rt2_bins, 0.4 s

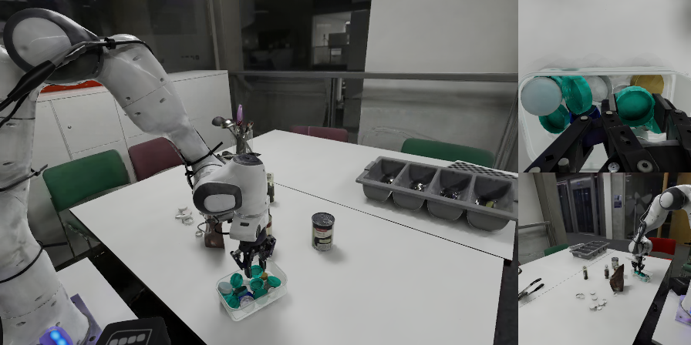R 443 -225 55, -1 0 -100, 96 -28 -1, 39. Camera 30 -659 636, 66 63 -42, 67 -74 -6

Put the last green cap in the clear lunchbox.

0 128 128 129 128 128 128 255
